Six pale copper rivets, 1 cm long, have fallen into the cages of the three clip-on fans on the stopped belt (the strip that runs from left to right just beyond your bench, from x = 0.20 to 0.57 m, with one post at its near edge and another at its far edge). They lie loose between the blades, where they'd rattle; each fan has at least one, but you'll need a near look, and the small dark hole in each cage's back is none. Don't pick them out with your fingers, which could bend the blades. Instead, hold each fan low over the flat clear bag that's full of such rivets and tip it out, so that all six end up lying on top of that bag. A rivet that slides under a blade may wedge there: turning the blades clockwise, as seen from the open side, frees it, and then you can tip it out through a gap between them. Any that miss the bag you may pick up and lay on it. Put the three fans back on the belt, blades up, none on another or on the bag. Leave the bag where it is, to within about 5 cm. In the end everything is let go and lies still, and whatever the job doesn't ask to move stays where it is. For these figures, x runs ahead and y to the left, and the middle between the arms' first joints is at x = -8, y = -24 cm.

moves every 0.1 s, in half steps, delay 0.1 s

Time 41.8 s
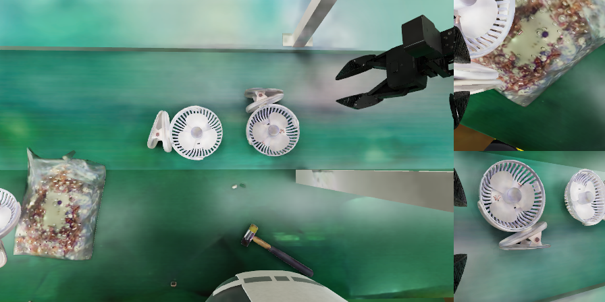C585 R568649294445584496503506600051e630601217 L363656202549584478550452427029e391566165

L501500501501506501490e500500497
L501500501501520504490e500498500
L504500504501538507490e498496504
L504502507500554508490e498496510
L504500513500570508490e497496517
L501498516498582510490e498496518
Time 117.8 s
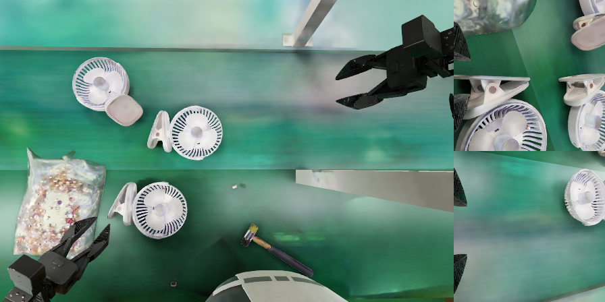C585 R568649294445584496503506600051e630601217 L424675214533574559590495456036e416561120

L504528510
L503522509
L503522506
L503524509
L504528510500502500500
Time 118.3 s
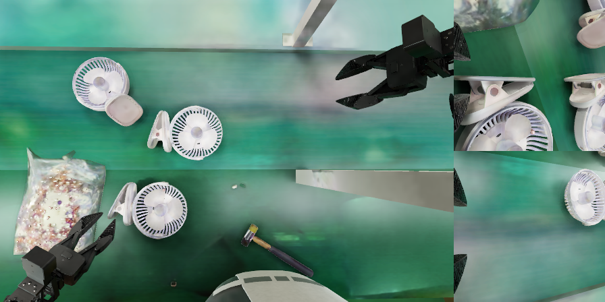C585 R568649294445584496503506600051e630601217 L425680216533573559590494456036e414567122

L504528510
L504526510500502500492
L504522510500502500492
L501512507500500500466
L500506503500500500469
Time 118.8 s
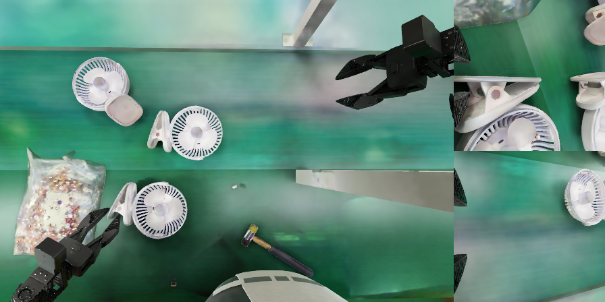C585 R568649294445584496503506600051e630601217 L426686218534573559589494455021e412571124

L499502501500500500479
L499502501500500500496
L499502501500500500495
L499502501500500500495
L497474503
L497448503
L496444507503504500495
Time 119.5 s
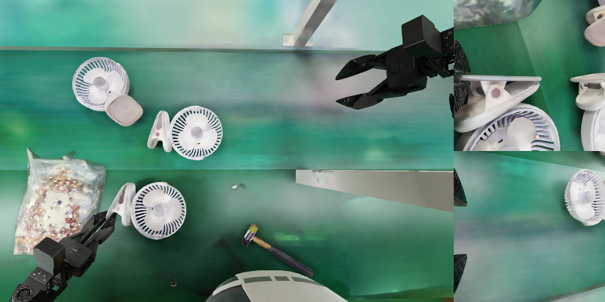C585 R568649294445584496503506600051e630601217 L426682218534574558589494456006e412569124

L493458507501506501495
L478460512501512501495
L468454519501518499495
L457452524501520501495
L455452526503520503495
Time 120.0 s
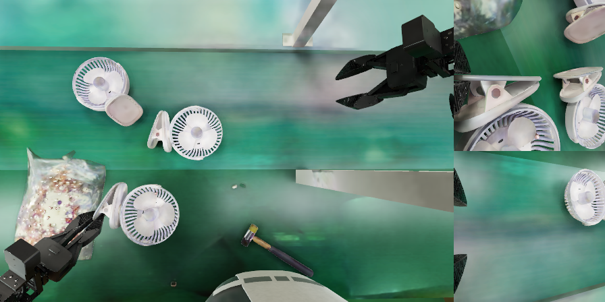C585 R568649294445584496503506600051e630601217 L421671220541574554584493446006e411562125

L473470518501512501495
L487490510
hold
hold
hold
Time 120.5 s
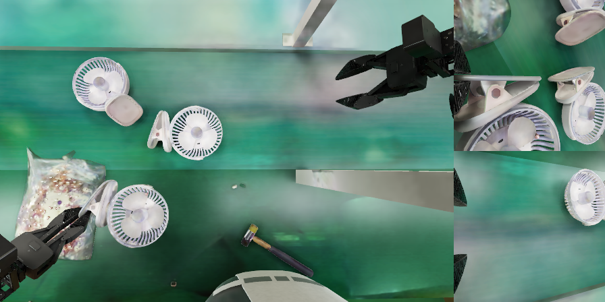C585 R568649294445584496503506600051e630601217 L418667222543574552581494442006e407560129

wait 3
L487502504500506506495e493502507
L449506510495524518495e477504528
L397506525491542537495e456506555
L344494554487550553495e445506579
L314468580484548559495e444504595
L303440601486540560495e448504602
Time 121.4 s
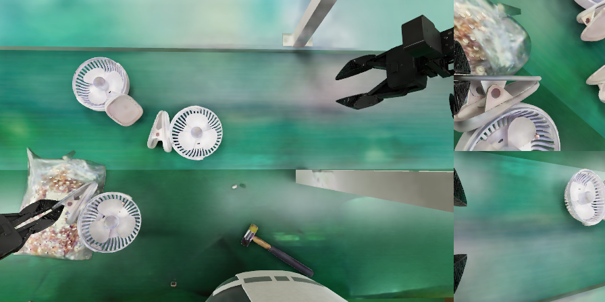C585 R568649294445584496503506600051e630601217 L390667229530591528554508417005e399561141

L320420607490530556495e459502596
L360418594493518545495e471500580
L415440564495508527495e483500552
L465472530500502511495e492500524
L490494510
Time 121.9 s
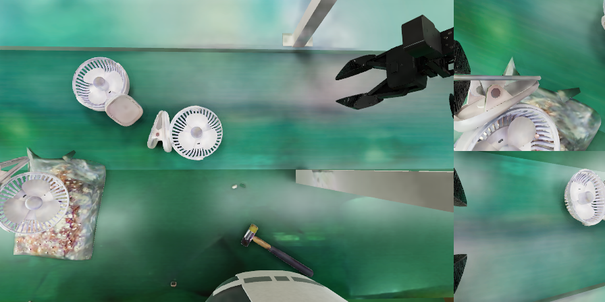C585 R568649294445584496503506600051e630601217 L361653247503598519536517408005e392562158

L496500498
hold
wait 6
L503500503500504500496e500504503
L511500509500514500495e500512503
L522500515500528503495e500522503
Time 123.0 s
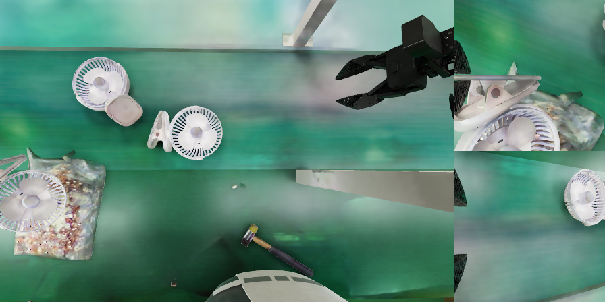C585 R568649294445584496503506600051e630601217 L361652247503598519532517407005e392563158

L531500521500538506495e500532506
L538502522500546508495e501538507
L539504521498552510495e501542513
L535506517494554514495e502542517
L524506513494552517495e502540520
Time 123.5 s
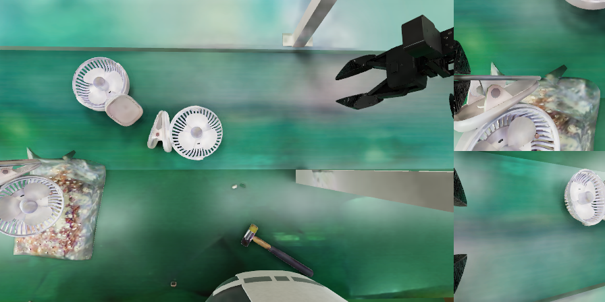C585 R568649294445584496503506600051e630601217 L369653251500599515489515402005e392571160

L518506513492548518495e501536521
L508504509492540518496e502530520
L504502507494530514496e502522517
L501500504495518510495e500514511
L500500503498506504495e500506506
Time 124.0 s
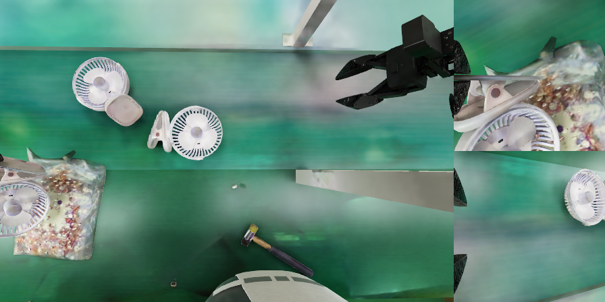C585 R568649294445584496503506600051e630601217 L371655252491599511457506410005e392578164

hold
hold
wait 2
L508502500500500497495e500500500
L528504504503496489495e500500494
L558506506506490478495e503498486
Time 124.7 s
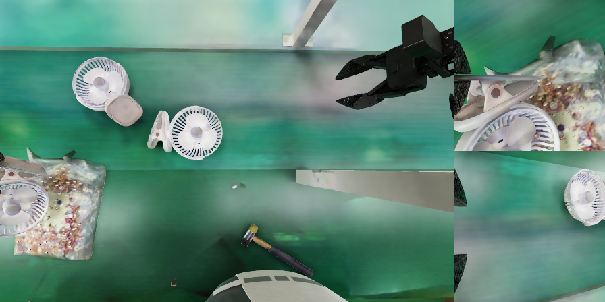C585 R568649294445584496503506600051e630601217 L374655253494599512458508410005e393578164

L581508504508484468495e503498477
L598506501507478461495e505496473
L606504496505472456495e505494468
L612500490503468451495e507490463
L611496483497466450495e508488462
